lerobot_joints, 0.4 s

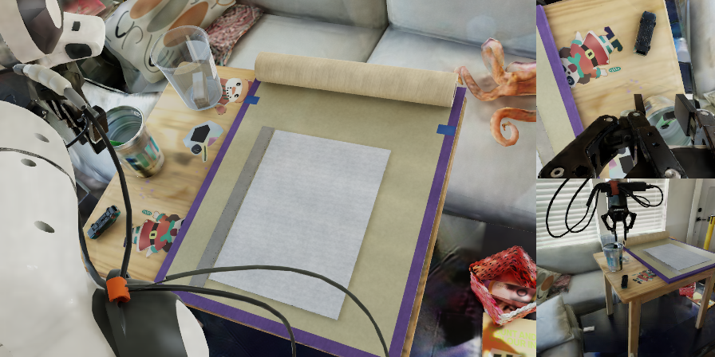R joints 13 21 14 -73 3 88 56, 569 298 172, -14 10 -99, 48 88 2, 34. Camera 151 -179 724, 51 26 -82, 13 -97 -22
{"j1.pos": 13.4, "j2.pos": 21.2, "j3.pos": 14.5, "j4.pos": -72.6, "j5.pos": 2.5, "j6.pos": 88.3, "j7.pos": 56.3, "grip.pos": 39}

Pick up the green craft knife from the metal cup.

{"j1.pos": 15.6, "j2.pos": 27.1, "j3.pos": 13.9, "j4.pos": -63.6, "j5.pos": -0.5, "j6.pos": 85.5, "j7.pos": 59.3, "grip.pos": 39}
